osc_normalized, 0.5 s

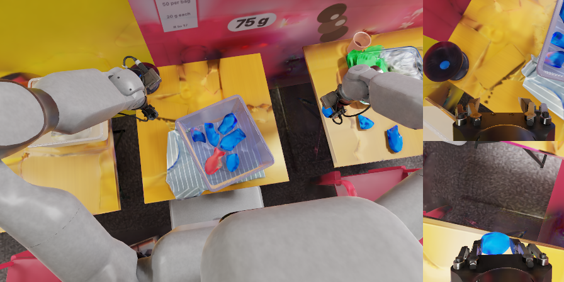R 418 -489 121, 4 -11 -99, 96 28 1, 45. L 487 200 247, 20 0 -98, -83 -54 -17, 68. Camera 127 26 1129, 23 -3 -97, -15 -99 0

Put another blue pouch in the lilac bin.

[-0.118, 0.286, 0.182, -0.003, 0.018, -0.209, 0.41, 0.000, 0.000, 0.000, 0.000, 0.000, 0.000, -0.57]
